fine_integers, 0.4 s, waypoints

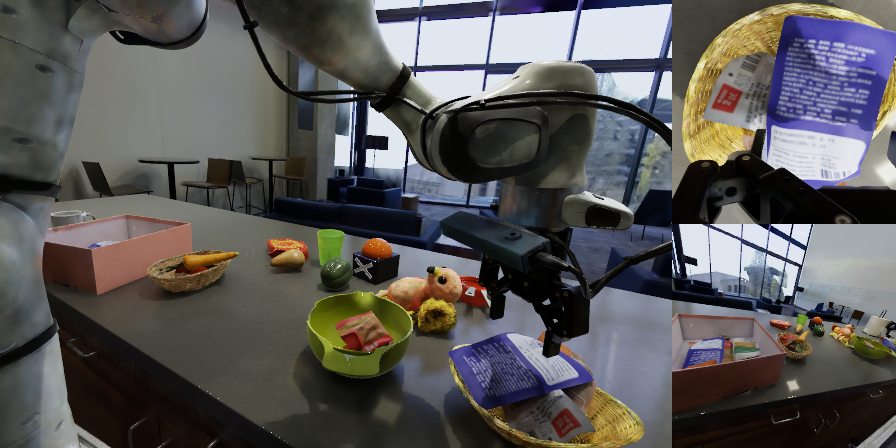R 355 -521 134, 8 -6 -100, 74 67 2, 88. Camera -127 -444 382, 89 39 -23, 41 -91 4
35515,-52129,13423,12428,27795,-378,8780

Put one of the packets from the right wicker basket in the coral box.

35150,-51454,13506,12537,27614,-362,8766
